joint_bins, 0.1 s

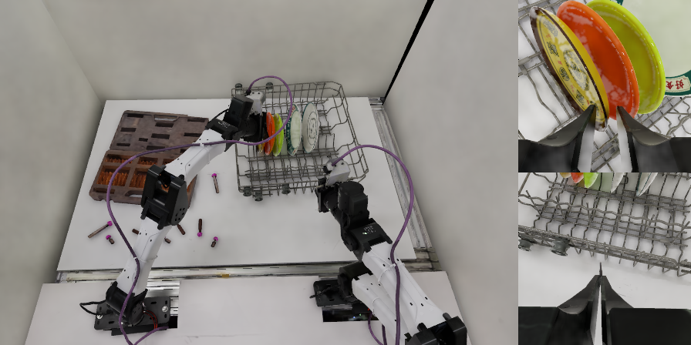R joints 13 38 23 -9 1 0, 268 -245 159, 89 20 -40, 22 -97 0, 2. L joints -36 144 132 -26 9 -18, 511 -107 126, 55 -58 -60, -49 -80 34, 24. Camera -166 -9 984, 52 -7 -85, -10 -99 2

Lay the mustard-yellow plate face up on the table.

128 128 128 128 128 128 0 128 128 128 128 128 128 62
